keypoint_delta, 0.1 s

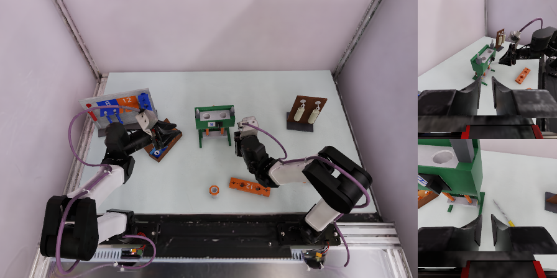R 107 871 518, -20 33 92, 98 -1 22, 22. L -124 740 480, 85 0 53, 53 0 -85, 25. Camera 960, -1 86 51, 100 1 0

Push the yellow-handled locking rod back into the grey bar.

R555491511452527459452525484 L500500500498500504502500496
